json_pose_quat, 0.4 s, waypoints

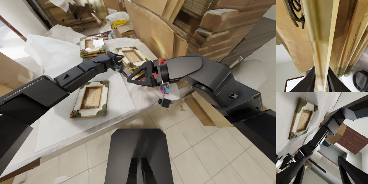R 388 34 225, 0 94 -34, -50 29 82, 60. L 675 121 104, 70 -68 -22, -12 19 -97, 20. Base. Camera 217 24 438, 50 -1 -86, 0 -100 2
{"right": {"position": [0.388, 0.034, 0.225], "rotation": [0.146, -0.212, 0.791, 0.555], "gripper": 0.060}, "left": {"position": [0.675, 0.121, 0.104], "rotation": [0.261, -0.285, 0.728, -0.567], "gripper": 0.020}, "base": [0.000, 0.000, 0.000]}

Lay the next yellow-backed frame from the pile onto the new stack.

{"left": {"position": [0.632, 0.157, 0.143], "rotation": [0.244, -0.262, 0.744, -0.564], "gripper": 0.006}, "base": [0.000, 0.000, -0.001]}
